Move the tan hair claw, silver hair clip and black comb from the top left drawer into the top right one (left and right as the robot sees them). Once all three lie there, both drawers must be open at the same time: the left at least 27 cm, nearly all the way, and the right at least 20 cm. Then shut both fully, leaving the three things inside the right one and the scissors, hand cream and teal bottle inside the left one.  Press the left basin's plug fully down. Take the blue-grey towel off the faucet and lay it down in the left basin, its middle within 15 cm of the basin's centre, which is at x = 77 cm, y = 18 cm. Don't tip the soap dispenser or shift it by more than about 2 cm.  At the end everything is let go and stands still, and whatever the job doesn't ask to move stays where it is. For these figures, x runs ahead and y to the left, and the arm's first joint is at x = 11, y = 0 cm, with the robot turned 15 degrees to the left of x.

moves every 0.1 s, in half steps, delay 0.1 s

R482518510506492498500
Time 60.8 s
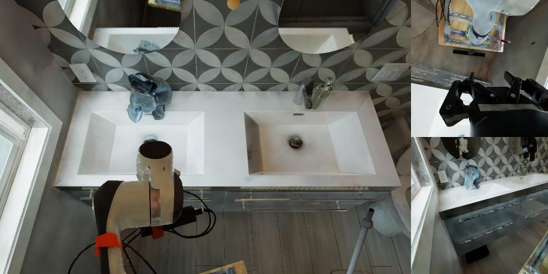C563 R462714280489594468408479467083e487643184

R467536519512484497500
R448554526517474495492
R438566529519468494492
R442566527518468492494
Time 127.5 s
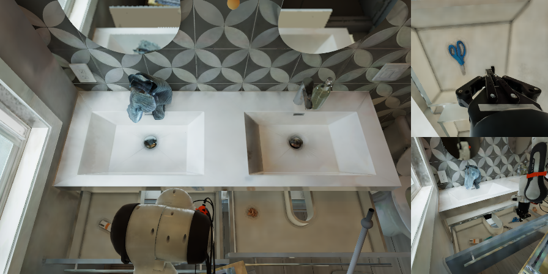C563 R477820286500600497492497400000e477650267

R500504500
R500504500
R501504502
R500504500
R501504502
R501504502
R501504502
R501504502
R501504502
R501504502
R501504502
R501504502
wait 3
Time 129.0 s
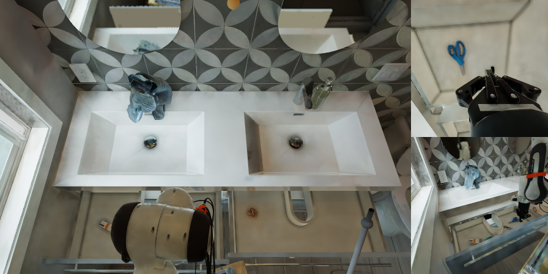C563 R477820286500600496492496400000e477651268

hold
hold
hold
R481504497503500501514
R462508492503500501513
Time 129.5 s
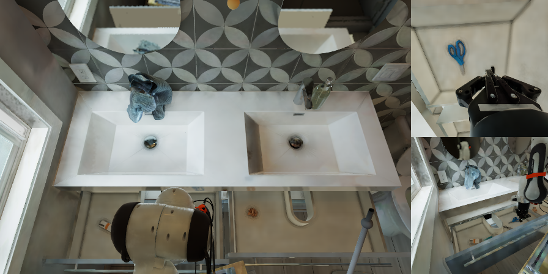C563 R476820287500600497494497400008e475652269

R435516484500500500534
R421520477500502500525
R416520477500504500523
R439514480500506500515
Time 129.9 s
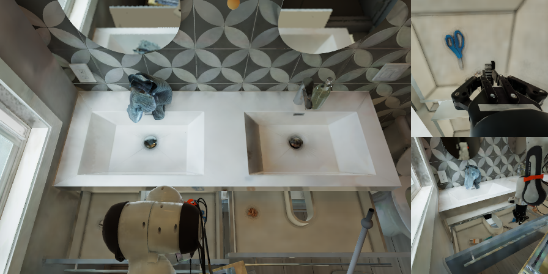C563 R467823285500600498496498400031e470653271

R451512482498508501531
R460510487500508500525
R463508490500508500521
R464508492500508500512
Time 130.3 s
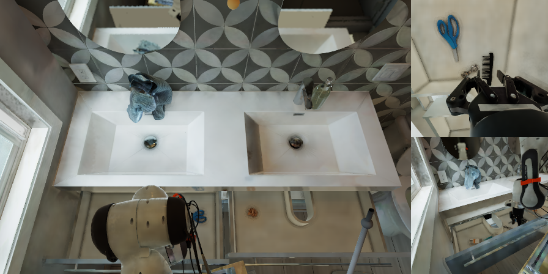C563 R461824283500600497497497400059e464655272

R464508492500508500500
R469508494500508500500
R472508495500508500500
R474506496500508500500
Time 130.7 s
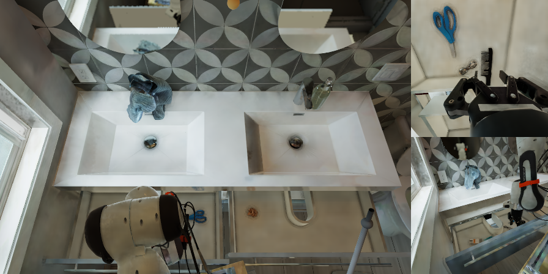C563 R457825282500600497497497400062e460656273

R474506496500508500500
R479506496500506500500
R484504498500506500500
R488502498501508502500
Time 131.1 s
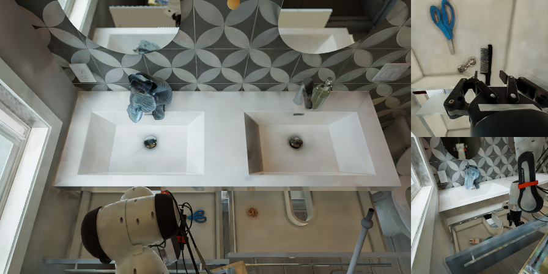C563 R454826282501600497497497400062e459657273

R491502499501508502500
R493500499500508500500
R493500499500508500500
R495500498500506500500
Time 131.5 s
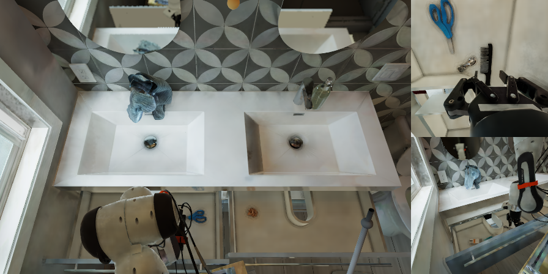C563 R454826282500600497496497400062e458657273

R496500500
hold
hold
hold
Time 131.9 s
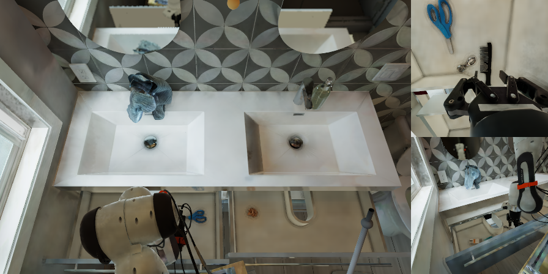C563 R453826282500600497494497400062e458658274

hold
R495522498
R490540496503498501500
R488544497
R489550494
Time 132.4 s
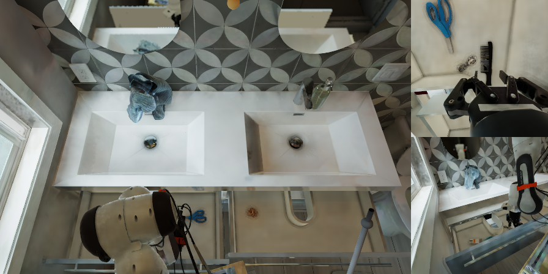C563 R452829281500600498494498400062e456661277

R492548497
R496544500502498499500
R496534502
R498530501
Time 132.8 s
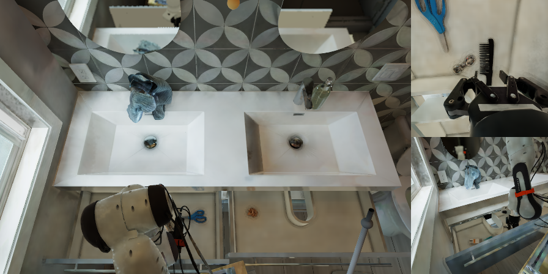C563 R451835281500600499494499400062e453667281

R501526502
R502522504
R502520504
R503518503
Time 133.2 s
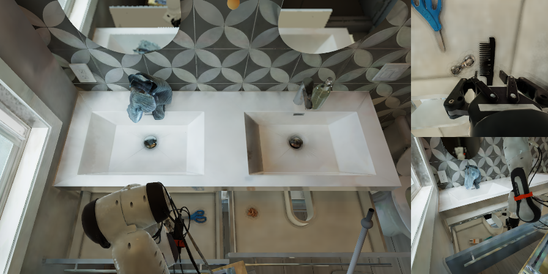C563 R451838281500600499495499400062e451671283

R503514501
R503512501
R503508501
R501506502
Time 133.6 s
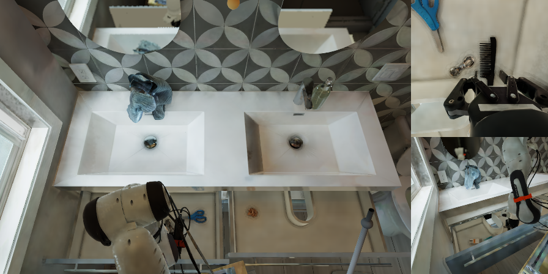C563 R451840281500600499495499400062e450673285

R501504502
hold
R501502502500498500492
R501500502500498500492
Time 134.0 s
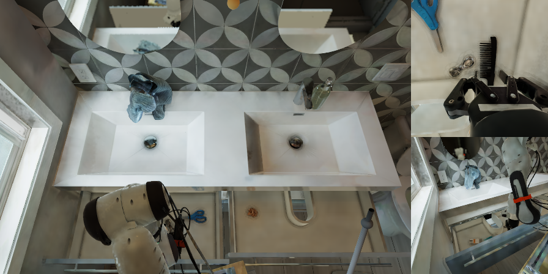C563 R451840281500600499495499400059e450674285

R503500501500498500492
R503500501
hold
hold
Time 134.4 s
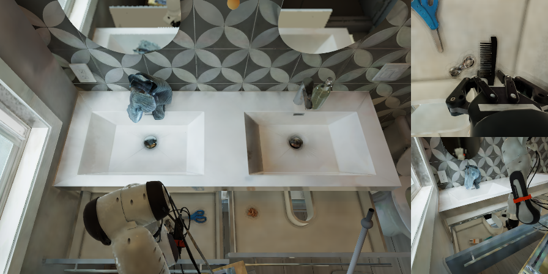C563 R451840281500600499495499400051e450674285

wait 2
R503502501
R503502503
R503504503
R504504505
R502504504
hold
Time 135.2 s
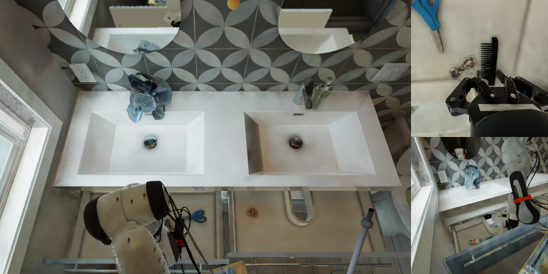C563 R451841281500600499495499400051e450675285

hold
hold
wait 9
R500500500500500500493
R501498497500500500493
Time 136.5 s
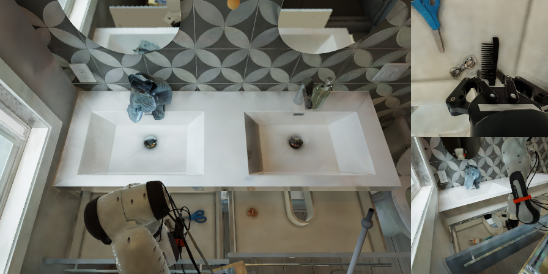C563 R451841282500600499496499400049e450675285

R500500496499500498460
R501500491497502499460
R501500491497502499460
R501500491497502499460
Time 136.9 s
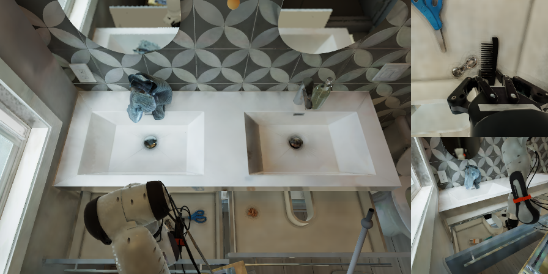C563 R451840282500600500496500400044e450675285

R501500491
R501500491
R501500491
R501500491
R501500491
R501500491
R501500491
R501500491
R501500491
R501500491
R501500491
R501500491
R501500491
R501482491
R502464490
R510440493
R516418496
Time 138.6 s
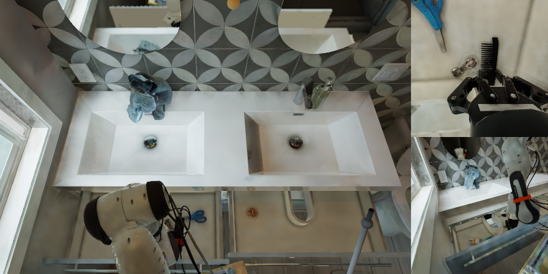C563 R451840282500600499496499400044e452672284

R533392501
R549374503
R543394499
R529420492
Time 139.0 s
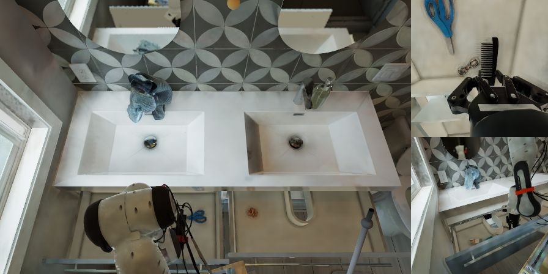C563 R456829285500600499496499400044e457662278

R513448486
R503468481
R502478484
R501482487
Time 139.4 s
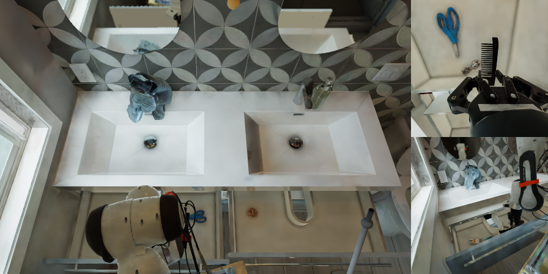C563 R457825284500600499495499400044e461656273

R501482491
R500486496
R499490498
R500494500
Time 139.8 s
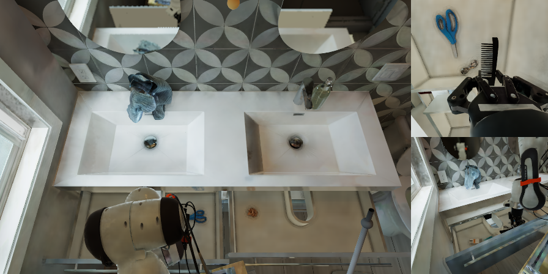C563 R458822283500600499495499400044e462654271

hold
hold
R500504500
R500504500
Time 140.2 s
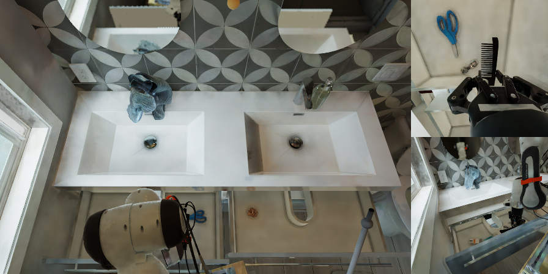C563 R458822282500600499495499400044e462653270

R500504500
R500504500
R500504500
R500504500
R500504500
R500504500
R500504500
R500504500
R500504500
R501504502
R499504503
R500502504
R500502504
R500502504
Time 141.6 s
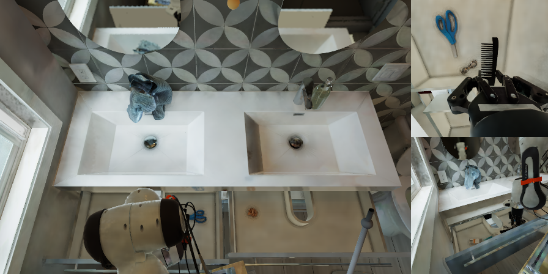C563 R458822282500600498495498400044e462653270

hold
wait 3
R514476507
R529454512
R569430518
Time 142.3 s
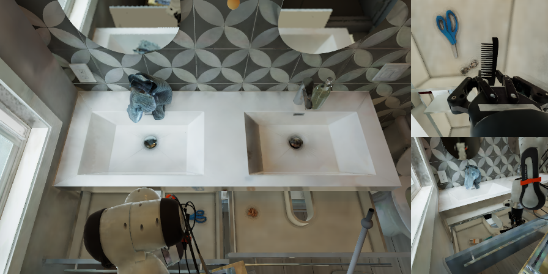C563 R458822283500600499494499400044e465652268

R603408521
R619414514
R623430502
R613448491
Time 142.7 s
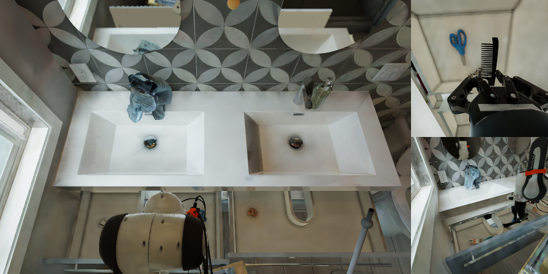C563 R473813288499600499493499400044e476646260

R576466485
R570478485
R573484488499494498490
R587486489499494498490
